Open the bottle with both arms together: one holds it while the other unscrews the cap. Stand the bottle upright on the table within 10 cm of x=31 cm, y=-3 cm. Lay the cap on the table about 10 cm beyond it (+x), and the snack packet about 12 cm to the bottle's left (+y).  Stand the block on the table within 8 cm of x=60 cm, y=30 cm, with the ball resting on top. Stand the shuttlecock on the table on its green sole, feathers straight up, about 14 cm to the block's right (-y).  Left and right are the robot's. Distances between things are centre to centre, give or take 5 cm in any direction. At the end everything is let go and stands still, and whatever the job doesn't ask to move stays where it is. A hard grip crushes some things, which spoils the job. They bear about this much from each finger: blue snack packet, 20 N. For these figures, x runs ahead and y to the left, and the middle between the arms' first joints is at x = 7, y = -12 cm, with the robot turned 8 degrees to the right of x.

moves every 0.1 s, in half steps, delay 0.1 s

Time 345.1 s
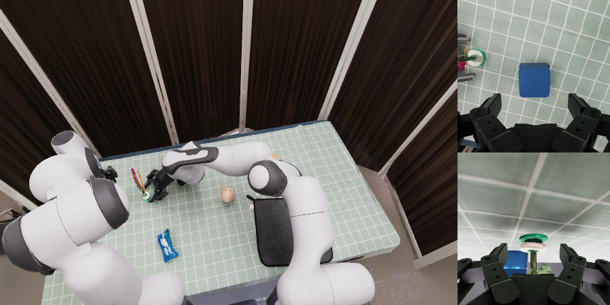C555 R401785391427558463545500411068e533692359 L365756386500600500411501455085e419631301

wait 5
R522482511
R543464521
R550456525
R564444526 L517494487500494500500
R573436523 L534488476500490500500
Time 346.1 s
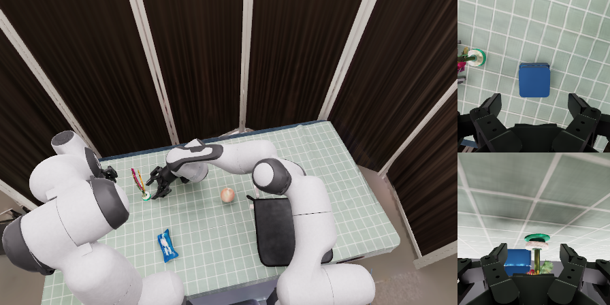C555 R404784395426557464544500410068e536692360 L365756386500600500411501455085e419631301

R577430522501496496500 L548482465500484500500
R563442511501496496500 L543482470500486502500
R567446502502496492500 L553476462500482502500
R573448495500498490500 L560474455499478504500
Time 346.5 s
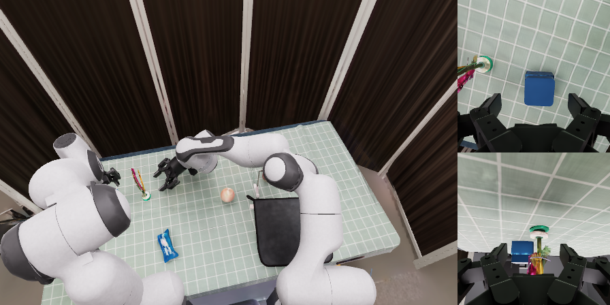C555 R414776401425557465543501410068e544686361 L370755382502600501413502451085e421629297

R581444492500498488500 L568472449497476504500
R568452490500500488500 L554476456497482504500
R575454481501502484500 L554474454497482505500
R581454472500506480500 L555474450497480505500
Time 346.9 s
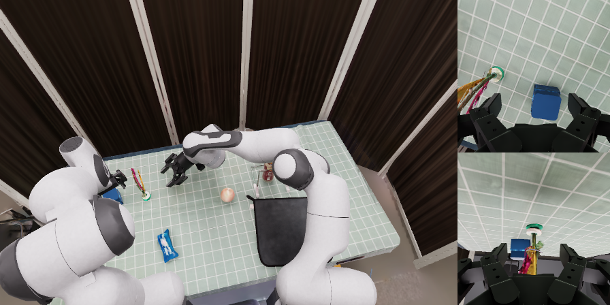C555 R424770402428560466544502410068e550676359 L380751376503600501419503442085e426626287

R591454466501508476500 L562472446497476505500
R576460471501510478500 L550476455497482505500
R579458472501512476500 L554474456499482506500
R583456472501514476500 L560474455499480506500
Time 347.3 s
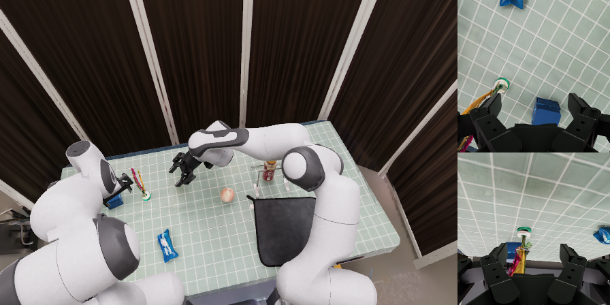C555 R435765400433567468544501410068e555666354 L389748370503600501425502434085e431625277

R592454472501514474500 L569474453497476505500
R576460477503514478500 L555478462497480505500
R581458476503514478500 L560478466499480506500
R585458475503516478500 L566480469499478504500
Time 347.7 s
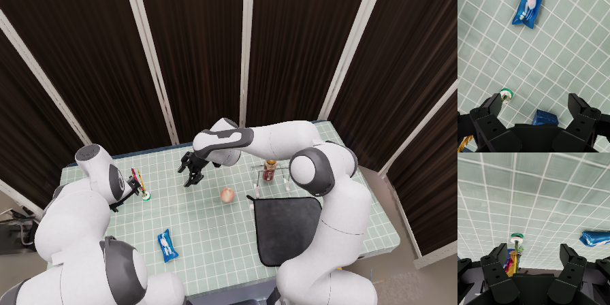C555 R445761397439574471542499409068e558655346 L398745364502600500431502427085e436625267

R594454472503516476500 L578480469499476504500
R578460477502516480500 L564482477499480504500
R581458476501516478500 L569484482502478502500
R585456473501516476500 L575484485502476500500
